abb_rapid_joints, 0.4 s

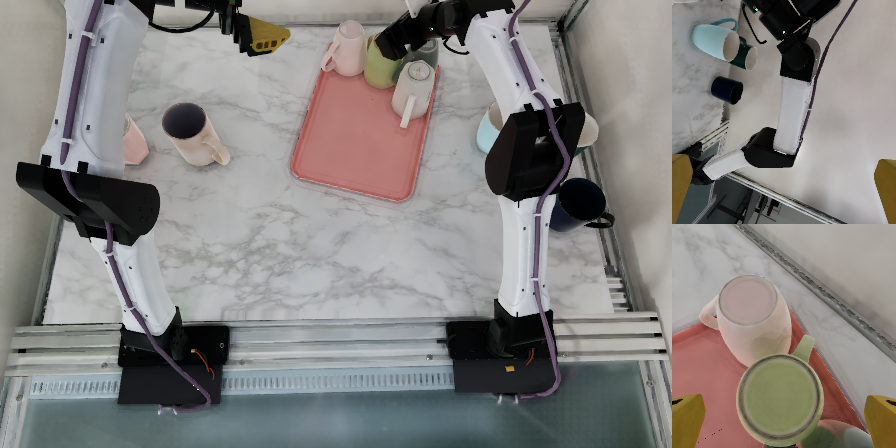R joints 11 140 134 -44 -24 -28, 599 -126 148, 51 51 -69, 72 -69 2, 82. L joints -11 121 141 -65 63 -60, 429 58 380, 12 -94 -31, 25 -28 93, 93. Camera -34 7 810, 32 -1 -95, -2 -100 0
T_ROB_R: MoveAbsJ [11.4,139.7,134.3,-43.8,-24.5,-28.1], vmax, fine, tool0;
T_ROB_R: g_MoveTo 81.7;
T_ROB_L: MoveAbsJ [-11.4,121.3,140.8,-64.8,63.3,-60.0], vmax, fine, tool0;
T_ROB_L: g_MoveTo 92.6;

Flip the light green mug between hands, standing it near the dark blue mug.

T_ROB_R: MoveAbsJ [12.6,145.6,136.2,-41.7,-23.4,-26.6], vmax, fine, tool0;
T_ROB_R: g_MoveTo 82.2;
T_ROB_L: g_MoveTo 92.7;
